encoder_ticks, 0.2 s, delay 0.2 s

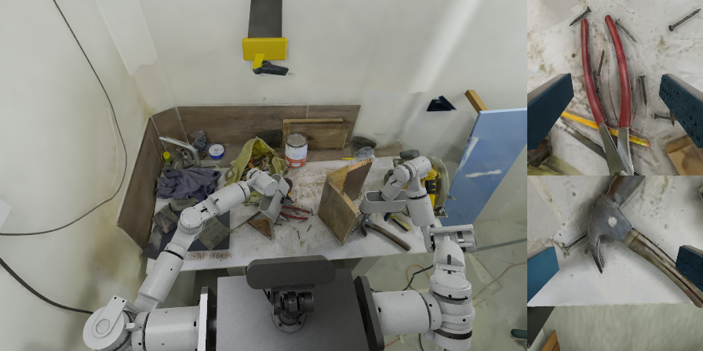R joints -50 57 79 -100 46 132 22, 403 -423 92, -2 1 -100, -2 -100 0, 94. L joints 3 113 17 -33 -117 58 70, 483 -75 69, 2 -42 -91, -87 44 -23, 70. Camera -103 48 1203, 56 -2 -83, -7 -100 -2
1483,2693,2942,909,2576,3549,2295,94,2085,3330,2241,1675,712,2712,2847,70

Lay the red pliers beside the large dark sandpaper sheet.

1484,2697,2940,909,2574,3550,2297,94,2072,3333,2294,1628,758,2692,2792,26
